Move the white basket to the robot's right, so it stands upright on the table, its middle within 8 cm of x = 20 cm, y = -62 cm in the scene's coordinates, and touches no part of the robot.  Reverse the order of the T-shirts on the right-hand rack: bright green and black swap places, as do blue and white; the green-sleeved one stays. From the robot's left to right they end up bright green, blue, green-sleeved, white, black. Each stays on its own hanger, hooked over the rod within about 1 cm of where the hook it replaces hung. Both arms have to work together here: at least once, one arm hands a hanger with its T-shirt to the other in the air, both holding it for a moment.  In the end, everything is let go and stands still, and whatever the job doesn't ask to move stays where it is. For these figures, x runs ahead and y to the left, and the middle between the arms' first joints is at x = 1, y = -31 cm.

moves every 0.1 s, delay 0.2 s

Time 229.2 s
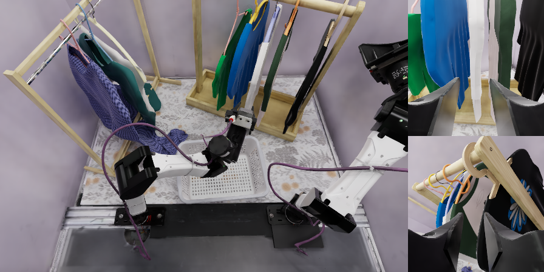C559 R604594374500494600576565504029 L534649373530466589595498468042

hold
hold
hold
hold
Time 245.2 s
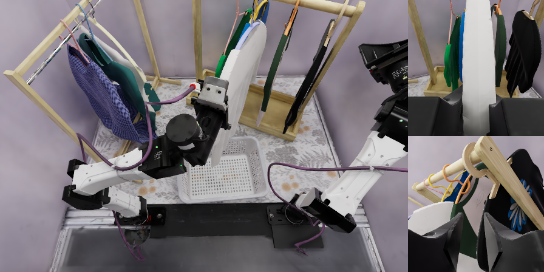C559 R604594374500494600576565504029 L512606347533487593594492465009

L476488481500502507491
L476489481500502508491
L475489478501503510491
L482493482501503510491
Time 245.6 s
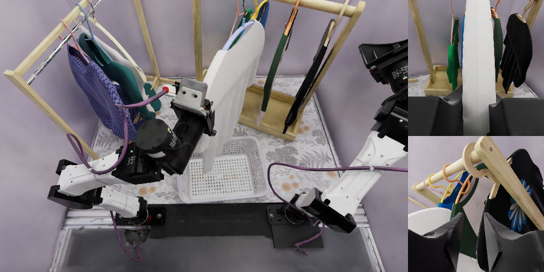C559 R604594374500494600576565504029 L502599339538487592591490461009

L480493483502504510491
L478492483502505511491
L477491479503508511491
L484494483503507511491
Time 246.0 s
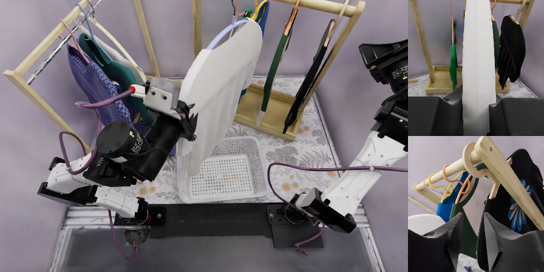C559 R604594374500494600576565504029 L493593332544486589588489455009

L484492481503511510491
L486489476504515509491
L508495469504515509491
L529503467504513510491
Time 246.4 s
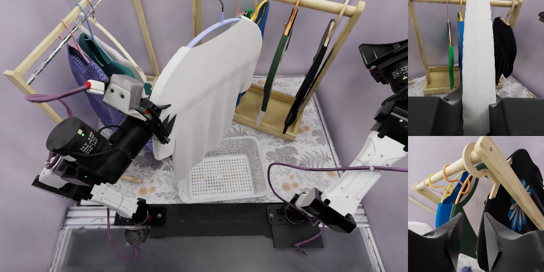C559 R604594374500494600576565504029 L484586326555486582581486443009

L542509471505506510491
L556514474505501511491
L565521475505499512491
L568523479504496511491
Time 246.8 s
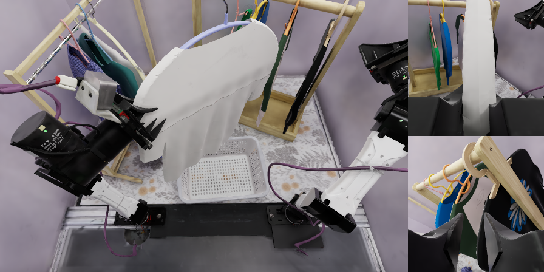C559 R604594374500494600576565504029 L486584319564485575574484434009

L554520485503496508491
L550519492502495506491
L548520499502493505491
L550519505501491503491
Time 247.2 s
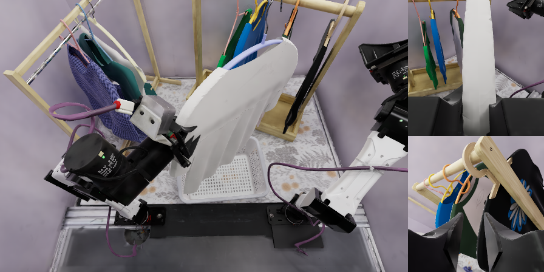C559 R604594374500494600576565504029 L503590314563488577577493436009

L547520502501493504491
L552525503502494506491
L551528508502494506491
L553528514502493505491
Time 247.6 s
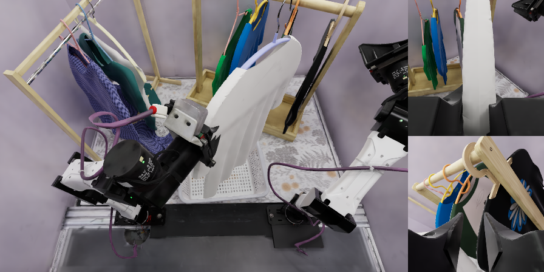C559 R604594374500494600576565504029 L512592316556488582582491443009

L547526511502495505491
L550527511502497505491
L550528514502497505491
L547527517502497504491
